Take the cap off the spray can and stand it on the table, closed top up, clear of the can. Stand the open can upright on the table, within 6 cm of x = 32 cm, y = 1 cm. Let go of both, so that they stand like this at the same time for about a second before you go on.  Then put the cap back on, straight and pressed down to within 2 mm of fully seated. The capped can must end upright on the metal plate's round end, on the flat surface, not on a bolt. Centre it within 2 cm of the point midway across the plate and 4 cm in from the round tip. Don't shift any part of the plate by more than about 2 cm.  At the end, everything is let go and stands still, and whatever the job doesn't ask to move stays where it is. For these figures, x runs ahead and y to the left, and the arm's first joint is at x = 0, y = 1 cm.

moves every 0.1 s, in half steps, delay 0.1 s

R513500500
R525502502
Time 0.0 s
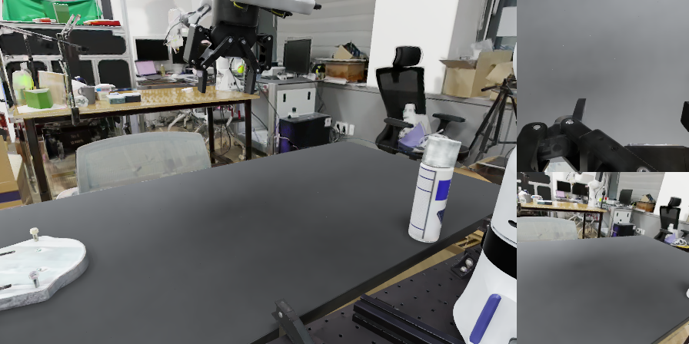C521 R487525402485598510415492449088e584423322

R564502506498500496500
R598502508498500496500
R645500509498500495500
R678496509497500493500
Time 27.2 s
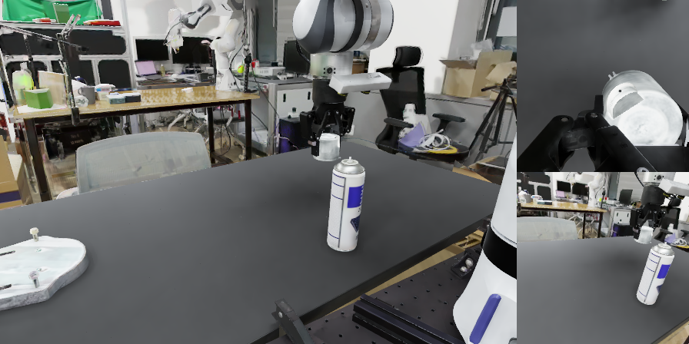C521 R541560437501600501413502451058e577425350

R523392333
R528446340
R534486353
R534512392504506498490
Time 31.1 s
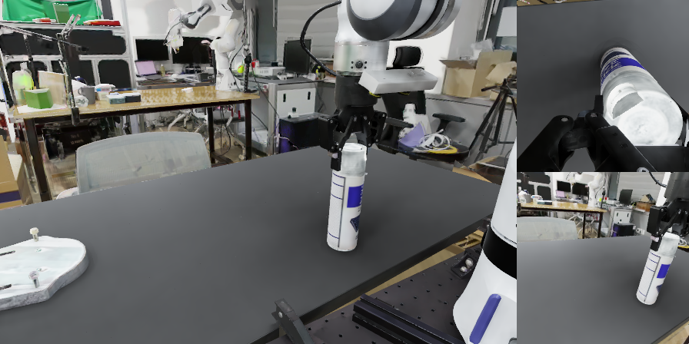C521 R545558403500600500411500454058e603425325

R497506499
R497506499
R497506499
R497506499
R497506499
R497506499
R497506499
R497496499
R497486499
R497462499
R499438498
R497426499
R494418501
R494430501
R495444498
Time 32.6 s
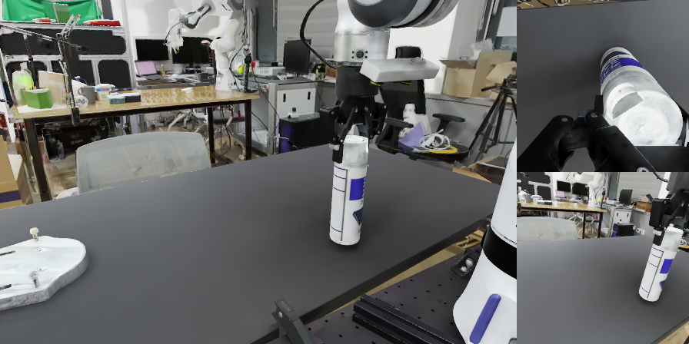C521 R545554403501600500412501453058e605426323

R494458496
R495464498
R495468498
R495468498
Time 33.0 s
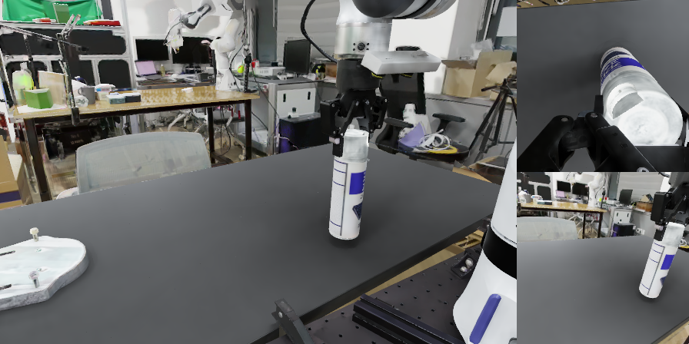C521 R545551403500600500412500453058e608427320

R495470498
R497478497
R498488495
R498498496
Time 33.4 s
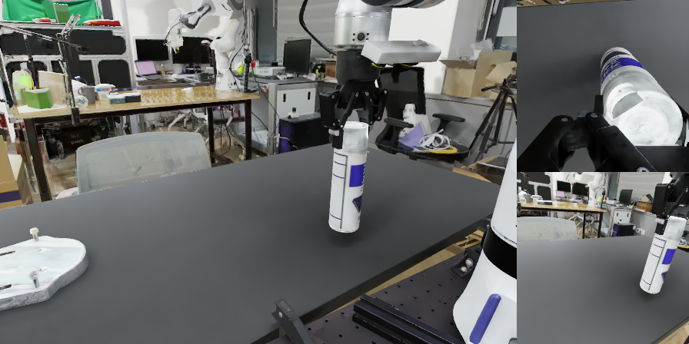C521 R544548403500600501412501452058e609428319

R499504498
R499506498
R502506499
R502506499
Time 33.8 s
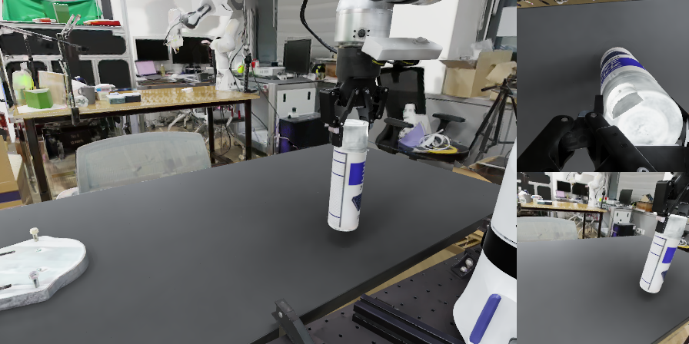C521 R544547403500600500412500453058e610428318

R502506499
R500506500
R500506500
R500504500
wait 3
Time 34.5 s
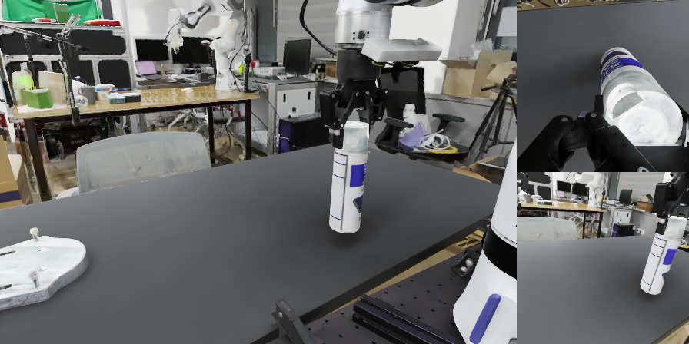C521 R544548402501600499412500453058e609428319

hold
R485500500
R471500500
R432500496
R397500492
R354500490
R329502490
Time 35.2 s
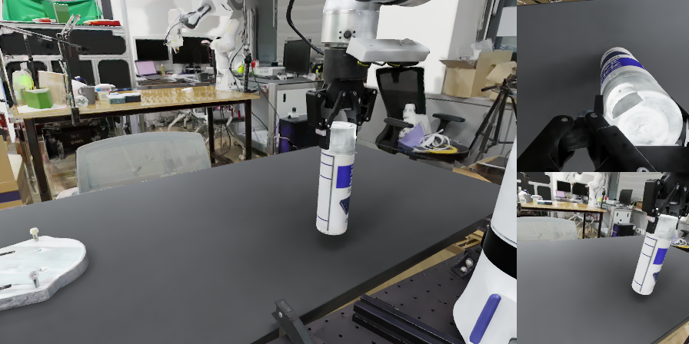C521 R536547400499600500412499453058e606426322

R311504492
R306508494
R302510496
R301510498
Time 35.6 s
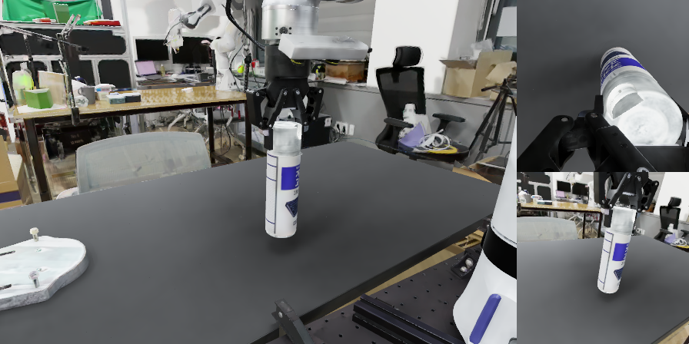C521 R509546395498600500412499453058e593423331

R301510498
R300510499
R300510499
R301510498
